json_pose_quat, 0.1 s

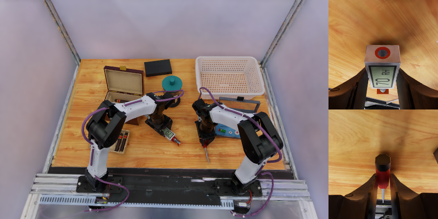R 209 -174 19, 0 1 -100, 14 -99 -1, 18. L 260 19 26, 1 -7 -100, 77 -63 5, 40. Camera -167 0 976, 50 3 -86, 2 -100 -2
{"right": {"position": [0.209, -0.174, 0.019], "rotation": [0.006, -0.997, -0.072, 0.001], "gripper": 0.018}, "left": {"position": [0.260, 0.019, 0.026], "rotation": [0.033, 0.904, 0.426, -0.013], "gripper": 0.040}}

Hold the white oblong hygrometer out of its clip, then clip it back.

{"right": {"position": [0.208, -0.176, 0.020], "rotation": [-0.004, -0.998, -0.067, 0.003], "gripper": 0.000}, "left": {"position": [0.254, 0.025, 0.016], "rotation": [0.004, 0.900, 0.436, -0.024], "gripper": 0.000}}
